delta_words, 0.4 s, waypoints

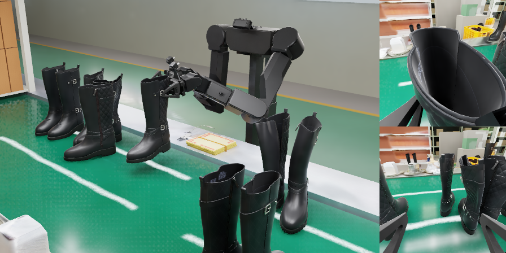R -154 499 1979, -78 13 -61, -61 0 79, 100. L -124 478 1719, -82 19 -54, -55 2 83, 53. Base. Camera 769, 0 34 94, 100 0 0

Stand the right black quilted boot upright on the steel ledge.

R down 1 near 1 tipaway 0 close 1 L right 99 down 6 away 23 tipaway 2 cw 16 tipright 1 close 41 B500500500
